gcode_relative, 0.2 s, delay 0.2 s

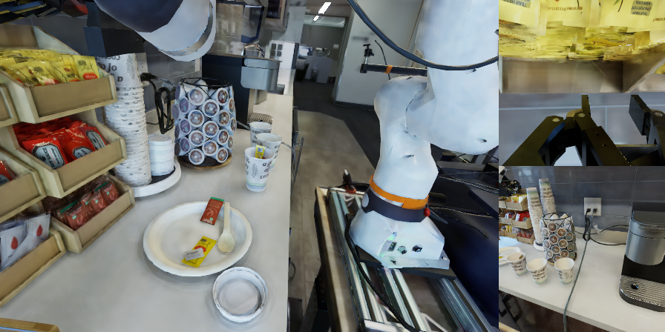R 718 175 396, 93 15 -35, -16 99 0, 45. Camera 282 516 393, 10 -88 -46, -98 -16 9

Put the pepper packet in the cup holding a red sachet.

G91 G1 X-24.8 Y-2.9 Z-0.7 A0.1 B0.5 C0.7 S43.3
